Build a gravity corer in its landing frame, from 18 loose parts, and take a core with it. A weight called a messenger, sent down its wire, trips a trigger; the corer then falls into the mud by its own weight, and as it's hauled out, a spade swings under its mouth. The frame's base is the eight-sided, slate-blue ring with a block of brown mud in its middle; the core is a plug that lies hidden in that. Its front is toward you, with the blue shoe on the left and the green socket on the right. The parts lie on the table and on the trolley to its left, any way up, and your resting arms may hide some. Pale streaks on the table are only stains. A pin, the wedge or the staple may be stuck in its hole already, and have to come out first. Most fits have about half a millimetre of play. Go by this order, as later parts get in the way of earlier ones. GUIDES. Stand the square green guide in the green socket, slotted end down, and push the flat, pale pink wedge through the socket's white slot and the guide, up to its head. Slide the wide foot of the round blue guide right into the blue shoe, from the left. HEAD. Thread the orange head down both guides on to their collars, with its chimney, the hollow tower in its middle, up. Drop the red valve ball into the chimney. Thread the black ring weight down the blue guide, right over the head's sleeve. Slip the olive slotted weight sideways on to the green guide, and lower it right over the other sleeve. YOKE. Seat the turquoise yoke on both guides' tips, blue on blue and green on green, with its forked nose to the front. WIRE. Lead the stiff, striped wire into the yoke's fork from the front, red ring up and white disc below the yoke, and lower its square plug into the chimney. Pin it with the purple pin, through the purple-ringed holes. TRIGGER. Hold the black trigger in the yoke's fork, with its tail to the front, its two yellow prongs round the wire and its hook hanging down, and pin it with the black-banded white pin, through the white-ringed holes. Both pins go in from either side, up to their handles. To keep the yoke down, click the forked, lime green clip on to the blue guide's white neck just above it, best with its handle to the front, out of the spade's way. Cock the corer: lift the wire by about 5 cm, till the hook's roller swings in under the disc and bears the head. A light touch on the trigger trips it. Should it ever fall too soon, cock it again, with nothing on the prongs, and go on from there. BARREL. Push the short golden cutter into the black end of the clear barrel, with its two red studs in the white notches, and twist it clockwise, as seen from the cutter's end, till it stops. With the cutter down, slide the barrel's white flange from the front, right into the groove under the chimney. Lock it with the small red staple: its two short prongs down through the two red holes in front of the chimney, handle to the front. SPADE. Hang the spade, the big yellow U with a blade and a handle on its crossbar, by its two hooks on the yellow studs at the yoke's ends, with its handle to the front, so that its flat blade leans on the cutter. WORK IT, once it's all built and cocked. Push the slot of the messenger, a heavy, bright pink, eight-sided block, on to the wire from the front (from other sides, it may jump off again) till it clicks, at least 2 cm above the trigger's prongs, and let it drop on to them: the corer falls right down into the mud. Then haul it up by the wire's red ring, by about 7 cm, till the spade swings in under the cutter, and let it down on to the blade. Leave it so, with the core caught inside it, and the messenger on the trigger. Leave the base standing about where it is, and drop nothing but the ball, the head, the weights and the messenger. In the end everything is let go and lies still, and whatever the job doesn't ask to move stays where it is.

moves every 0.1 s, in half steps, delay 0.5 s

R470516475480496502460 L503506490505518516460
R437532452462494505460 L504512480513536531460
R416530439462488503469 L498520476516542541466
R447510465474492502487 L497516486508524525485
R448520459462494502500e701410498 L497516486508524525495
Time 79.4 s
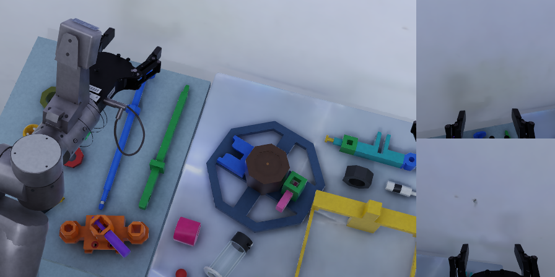C566 R589705348516528595599499483070e560729220 L478707382541528587590499457070e422729260

R436534438444494501500e700390530 L506516477513538533500
R409560408424490501500e708356551 L498520478516542541500
R401578387412488500500e741280560 L498520478516542541500
R401594367401488497500e740232572 L498518478516542541500
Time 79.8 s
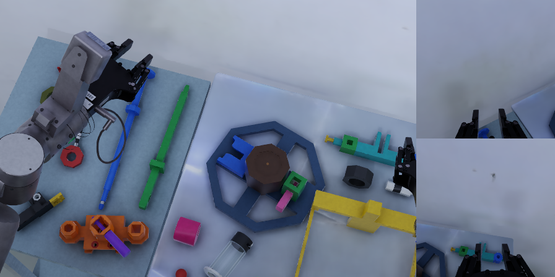C566 R576711340509548588599500490027e568727220 L479709377556531577574522437025e404722263

R441604363405496493500e706248557 L498518478516542541500
R495614364410506486500e664274535 L500516478516544541500
R543608376424516483500e624312513 L500516480516544539500
R565580404444520483500e584356498 L498514482518542539500
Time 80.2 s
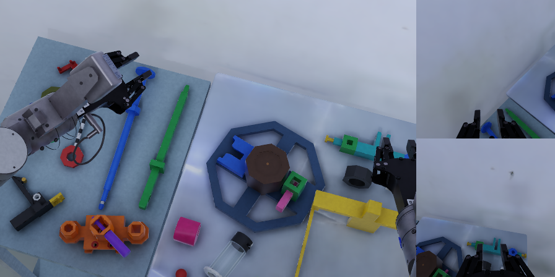C566 R565708340501552585600505496027e583718223 L480712373567538564548543423025e392713267

R560536450473514486500e545410492 L500514480518542539500
R525502492495504494500 L502512478516542539500
R506496501 L502512480516542539500
R502500500 L502510482515542537500
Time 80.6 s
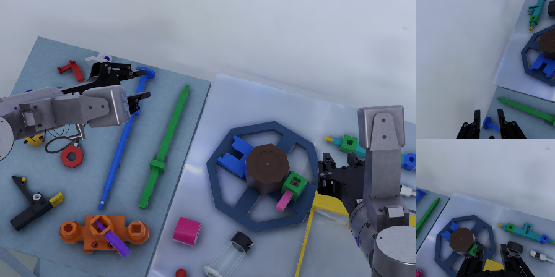C566 R550716329494575566600506503027e602698230 L481716367572552546507560420025e384702273

Re510470501 L502510480515544537500
Re512464501 L506510479515544537500e516464543
R506496501 L506510479517544537500e516460545
L502510480518544539500
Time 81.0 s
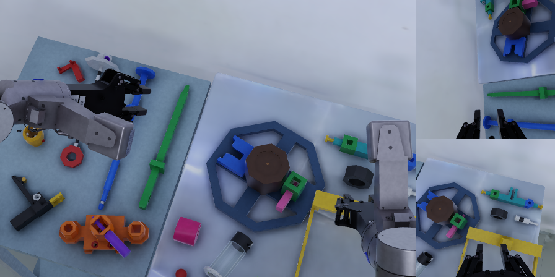C566 R558720323502582557600500497027e610683230 L481720362567568531466565432025e383694281

L502510480516542539500
Re508470501 L508510477515544537500e528468542
Re508466501 L508510477515544537500e518440541
R506498501 L504512480518544539500
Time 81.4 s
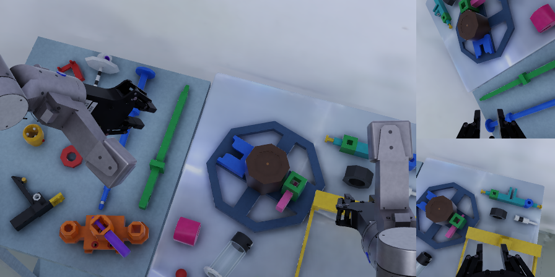C566 R558720323502582557600500497027e612679230 L481724356552583519427555459025e388689290

L500512480518544539500
L504512478516546539500e528420538
L502510478518546541500e534416537
Re506474501 L502508480518544541500
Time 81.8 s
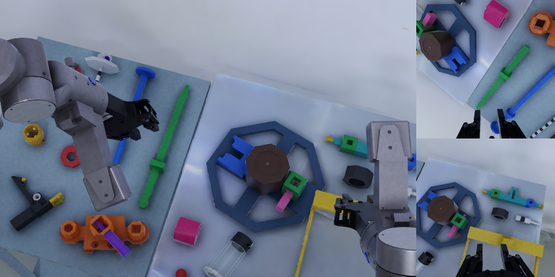C566 R558720323502582557600500497027e612678230 L482727352534593515407535490025e392680298

Re506476501 L503504488510526523500
L502500498505510508500
hold
hold
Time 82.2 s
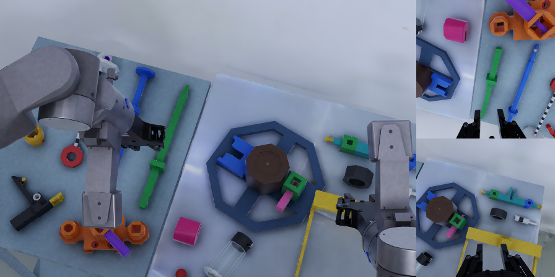C566 R558720323502582557600500497027e612676230 L481730348515597518403511519025e396670303

hold
hold
hold
hold
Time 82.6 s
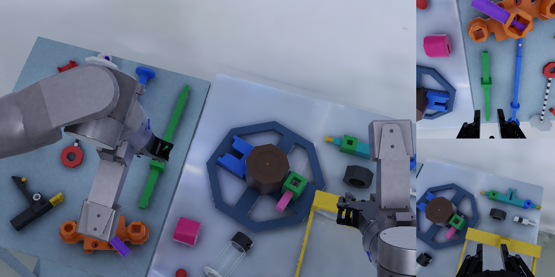C566 R558720323502582557600500497027e613674230 L482730346507597521405500531025e400663306

hold
hold
L505530516500498500500
L513560531
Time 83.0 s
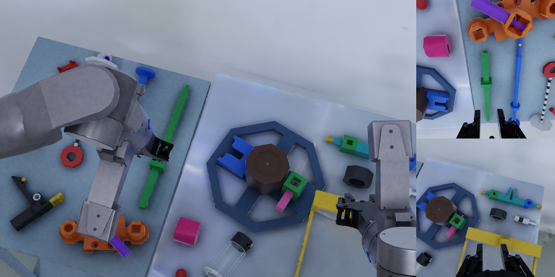C566 R558721323502582557600500497027e613673230 L482730346507597521405500531025e400663307

L513572531496498502500
L513566527e534496517
L507538515e521484510
L497512508
hold
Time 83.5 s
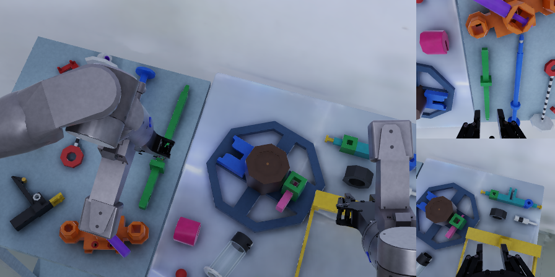C566 R558721323502582557600500497027e613673230 L483737351507597522405500530025e402664308

hold
hold
L505530506
L507562511
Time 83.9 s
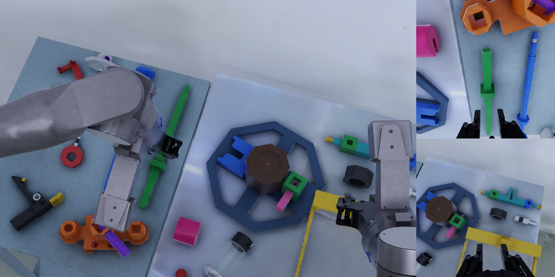C566 R558721323502582557600500497027e613673230 L484743353506598521405500530025e406665309

L503564506
L500548502e517506506
L502522502e511496505
L498508502
hold
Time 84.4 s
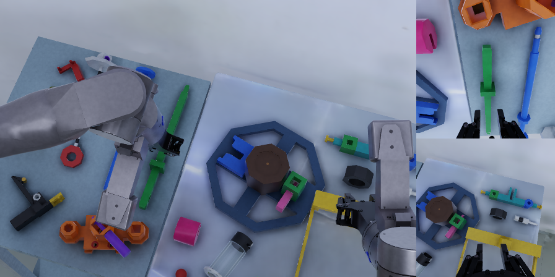C566 R558721323502582557600500497027e613673230 L485748355507597522405500530025e407666310

hold
hold
L500500500500498500475
L500500500500498500475
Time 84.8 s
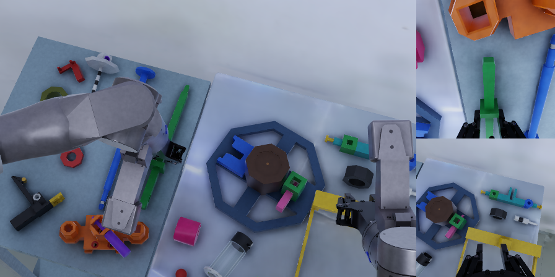C566 R558721323502582557600500497027e613673230 L485754355506598521405500530025e409667310

L500500498500500500486
L500500498500500500489
L500500500500500500488
L500500500500500500488
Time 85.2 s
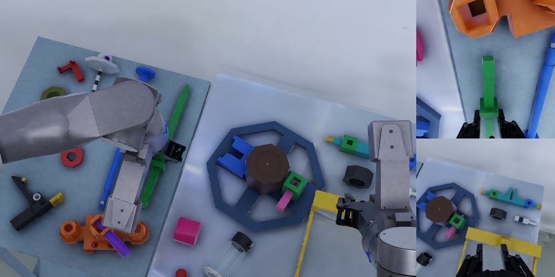C566 R558721323502582557600500497027e613673230 L485754355506598521404500529013e409667310

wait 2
L500478500
L500456500
L522430498505508491490
L544416494509516485490
Re502482502 L559406485514526481490e481462494
Re504480502 L564402480518530478490e477464492
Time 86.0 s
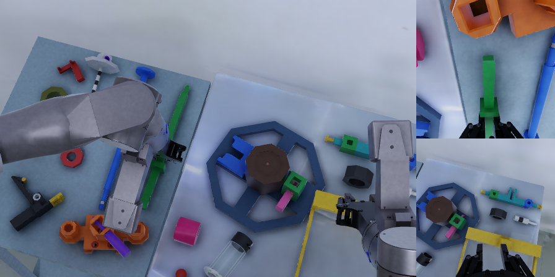C566 R558721323502582557600500497027e613673230 L485752355506598520404500529012e408666310

R486482497510478497500 L560402474524534480490
R465468491518456498500 L558402473528536479490
R462466483520448500500 L553404469532538479490
R464466483520448500500 L549408467536540479490
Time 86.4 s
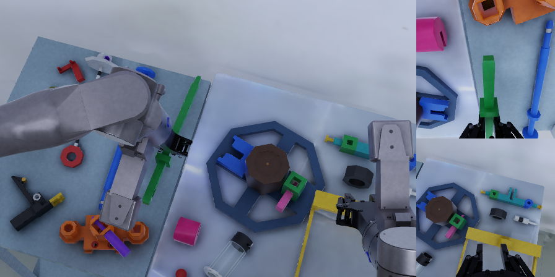C566 R558721323501582557600501497027e613672229 L493739353517596524408506539012e406662309

R466468483518450498500 L541424466538540478490
R464466483518450498500 L535436469538540478490
R464466485520448500500 L527454467534540477490
R465462487520448500500 L523464468532540475490
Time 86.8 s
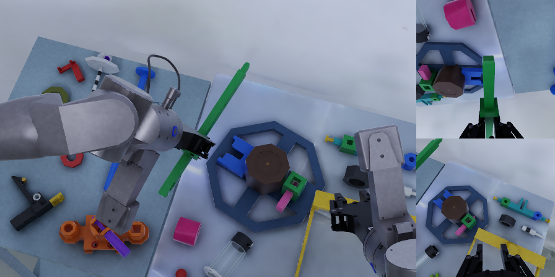C566 R552715323486575564597498523027e615670223 L504720348537586535422508562012e400658307

R467466487518450498500 L515478462528542475490
R465464489520450498500 L510486457524544478490
R465466487520448500500 L502496454522544478490
R465466487520448500500 L497500450524546478490
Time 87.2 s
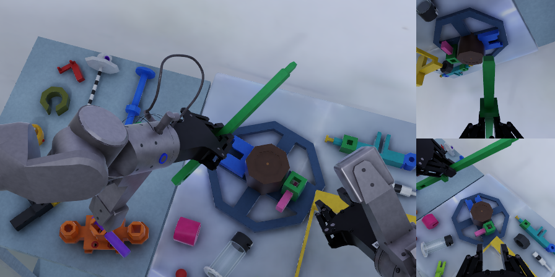C566 R543707319461566565581491557027e617667214 L513706343561566543445497583012e392659301

R465466487520448498500 L493508444524546480490
R463464487520448498500 L491508445524544480490
R463464487520448498500e493516551 L501500444524540478490
R463466487520446498500e489518559 L509494445526536476490
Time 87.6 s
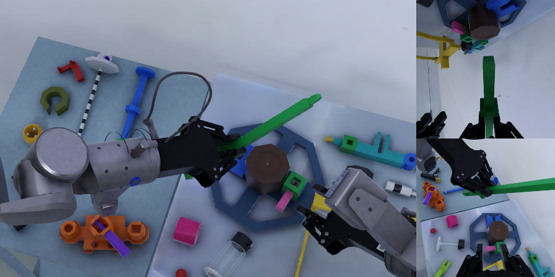C566 R535700317439557555555481581027e617666212 L516700334584545530473486595012e383662294

R477480494512468501500 L509496465515520487490e504520502
R494496501502492500500 L503504488502506498490e502514500
hold
hold
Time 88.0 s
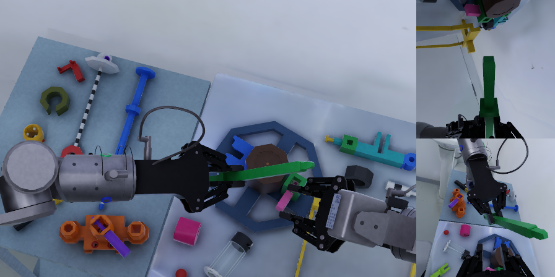C566 R526691313420551533516465592027e617667218 L516699321597524505503466594012e379665289

hold
hold
hold
hold
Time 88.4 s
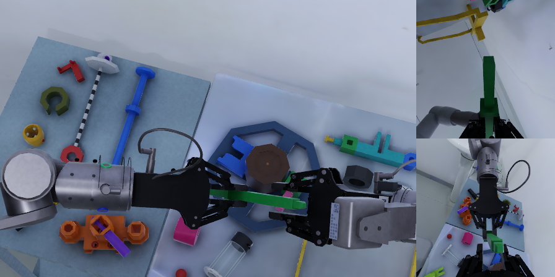C566 R524690313418549528509463592027e616668223 L517700318598521500508462592012e379667289

hold
hold
hold
R477516508500498500500
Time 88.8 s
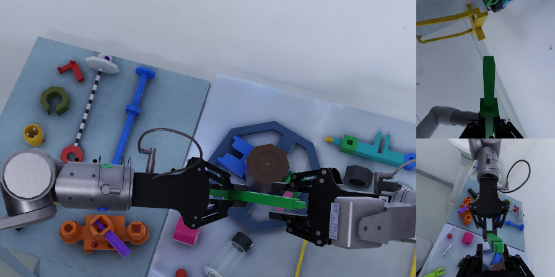C566 R524690313418549528509462592027e616668223 L517699318598521500508462592012e379667289

R453530516500496500500
R453530514
R467522509
R484512505
R494506501
hold
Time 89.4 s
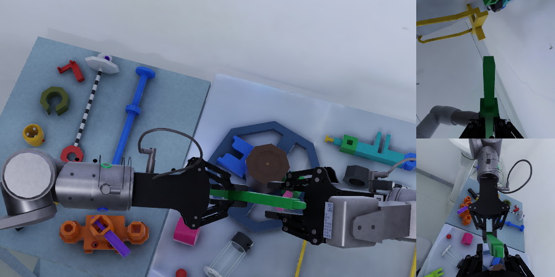C566 R520692314417549527507462592027e615669225 L517699318598521500508462592012e379667289

hold
hold
hold
R500502502500500500473
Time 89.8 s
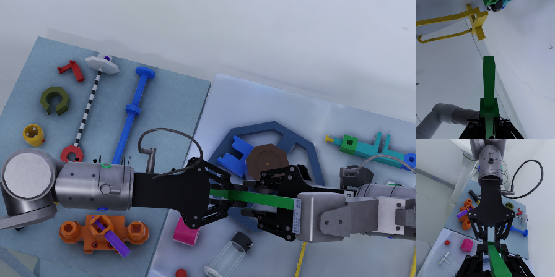C566 R516694315417549526507462592027e614670230 L517699318598521500508462592012e379667289

R500502502500500500473
R500502500500500500485
R500500500500498500489
R500500500500498500489
R500500500500500500488
hold
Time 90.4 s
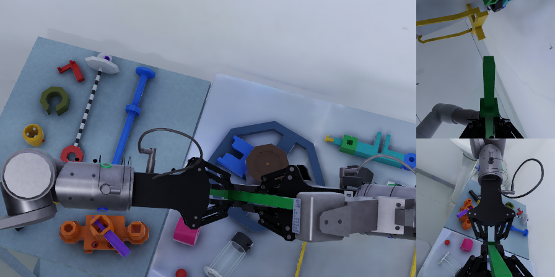C566 R516695316417549526507462592012e614670230 L517699318598521500508462592012e379667289

hold
hold
hold
L500500502500500500514
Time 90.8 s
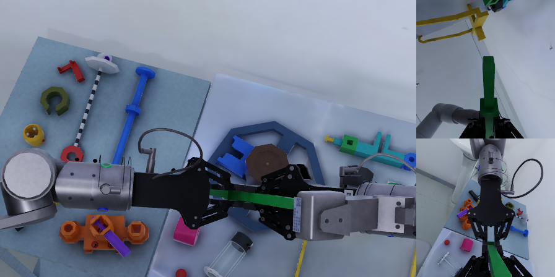C566 R516695316417549526507462592012e614670230 L517699318598521500508462592012e379667289

L500500502500500500512
L500500500500500500510
hold
hold
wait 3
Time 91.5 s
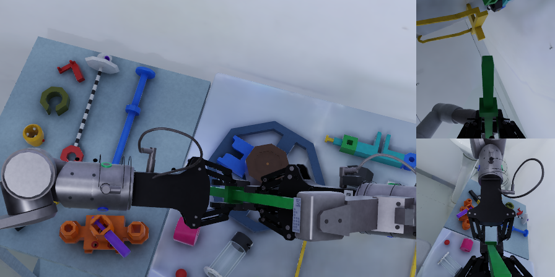C566 R516695316417549526507462592012e614670230 L517699318598521500508462592023e379667289

hold
L470494501
L440488500
L454474506481492486500
L488464505461486471500
R520512524485516491490 L509474505453486468500
R543524548470534481490 L513486507449486471500
R552522561466540477490 L513494511447486471500
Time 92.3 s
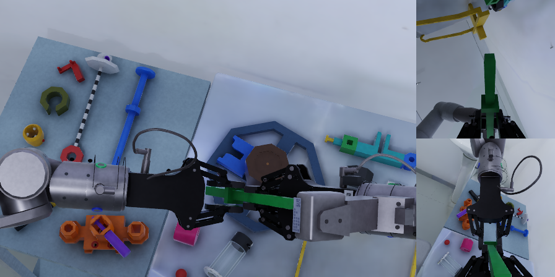C566 R516695316417549526507462592012e614670230 L511697318598519500506465593023e377666286

R550518562468540477490 L511498513447486473500
R550520564468540477490 L508506517447486473500
R550520564466540477490 L506510518447486473500
R548518562468540477490 L506520520447486473500
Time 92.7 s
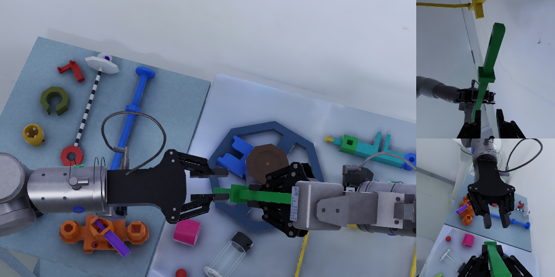C566 R521699320424558529516473595012e613669233 L511691320600500507493493600023e375667284

R546516560470538477490 L504522520447486473500
R524506538483520488490 L503530516445486473500
R505496516496504496490 L505532514445486473500
R500496502 L507534511447488473500
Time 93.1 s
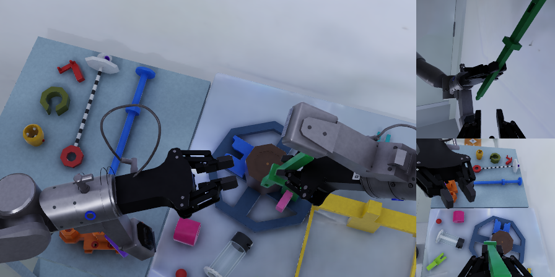C566 R532704332445578531541493591012e609664242 L513689324596484521485533593023e378672286

L507532511447488471500e524558496
L509536511447488471500e525564492
L509538509449488469500
L511540507449486467500
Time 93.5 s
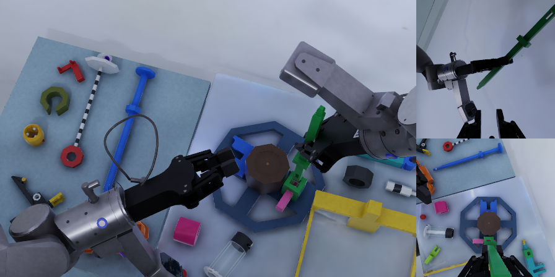C566 R537707339458586527555501584012e604660251 L513695330588476542487572568023e382681288

L513540505449486467500
Re502482498 L514538503449488467500
Re502480496 L514538503451486466500
R504500502 L516538501451484466500
